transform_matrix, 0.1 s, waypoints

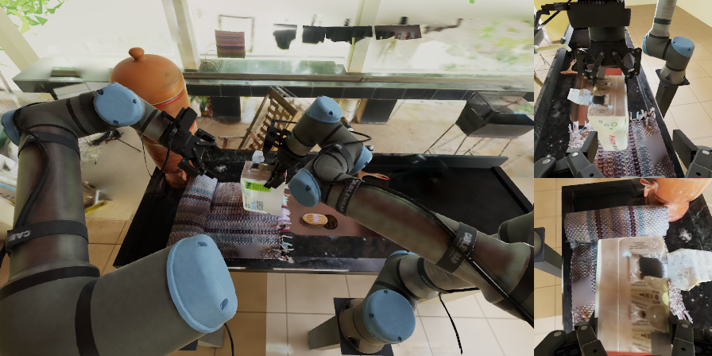R 379 14 307, 6 44 -90, 99 -13 0, 69. L 355 164 388, -10 -76 -64, -99 13 0, 88. Camera -97 21 894, 63 0 -78, 2 -100 2
right matrix: 0.115 0.991 0.062 0.379 0.890 -0.131 0.437 0.014 0.441 0.005 -0.898 0.307; gripper: 0.069
left matrix: -0.082 -0.991 -0.104 0.355 -0.636 0.133 -0.760 0.164 0.767 0.004 -0.641 0.388; gripper: 0.088

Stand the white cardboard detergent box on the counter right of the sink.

right matrix: 0.097 0.994 0.044 0.419 0.917 -0.106 0.383 -0.109 0.386 0.004 -0.923 0.299; gripper: 0.030
left matrix: -0.084 -0.991 -0.108 0.355 -0.633 0.137 -0.762 0.165 0.770 0.004 -0.638 0.388
